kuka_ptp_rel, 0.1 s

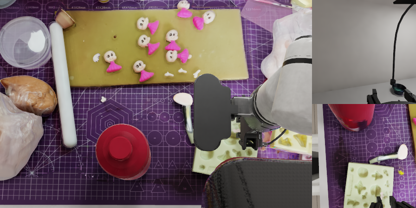R joints 45 117 -128 -99 -139 -105 165, 213 -67 46, 0 -1 -100, 100 -1 0, 21. L joints 10 -123 55 105 103 60 -119, 425 316 236, 93 -26 -26, -27 -96 2, 62. Camera 109 83 753, 20 1 -98, 3 -100 0

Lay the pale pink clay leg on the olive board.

R: PTP_REL {A1 0.80, A2 -0.97, A3 -1.29, A4 0.22, A5 1.06, A6 1.43, A7 1.04}
R: GRIP(19.8)
